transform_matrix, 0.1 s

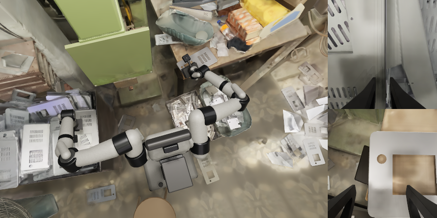R 493 -274 57, 56 14 -82, 28 -96 2, 61. L 272 527 80, -3 32 -95, 10 94 32, 16. Camera -88 42 1302, 27 -7 -96, -26 -97 0
right matrix: 0.781 0.282 0.557 0.493 0.244 -0.959 0.144 -0.274 0.575 0.023 -0.818 0.057; gripper: 0.061
left matrix: -0.995 0.098 -0.034 0.272 0.081 0.942 0.325 0.527 0.064 0.320 -0.945 0.080; gripper: 0.016

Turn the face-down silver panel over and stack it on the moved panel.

right matrix: 0.781 0.283 0.556 0.493 0.244 -0.959 0.145 -0.274 0.574 0.023 -0.818 0.057; gripper: 0.062
left matrix: -0.994 0.101 -0.035 0.271 0.084 0.938 0.335 0.530 0.066 0.330 -0.942 0.077; gripper: 0.017
